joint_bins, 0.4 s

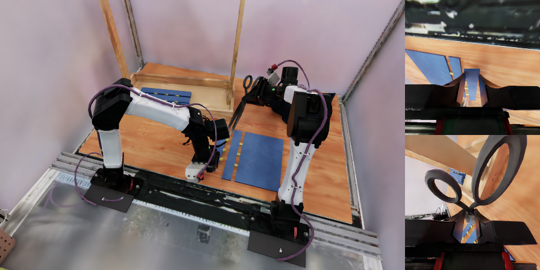R joints 7 120 89 -11 -53 20, 472 -101 128, 34 85 -40, 38 -52 -77, 25. L joints -64 101 67 -46 15 115, 148 -30 43, -17 -27 -95, -2 96 -27, 35. Camera -325 -133 810, 61 18 -77, 28 -96 0

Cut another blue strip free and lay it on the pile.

128 128 128 128 128 128 0 128 128 127 129 129 128 57
